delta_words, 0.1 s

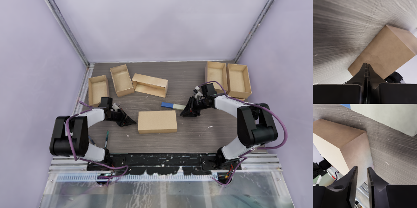R 140 796 380, -69 71 15, 69 71 -17, 18. L -156 822 341, 64 74 21, 52 -62 59, 0. Camera 856, -2 87 49, 100 3 0

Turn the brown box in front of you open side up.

R left 10 down 17 near 23 tipnear 15 cw 10 tipright 2 close 13 L left 1 away 1 tipaway 0
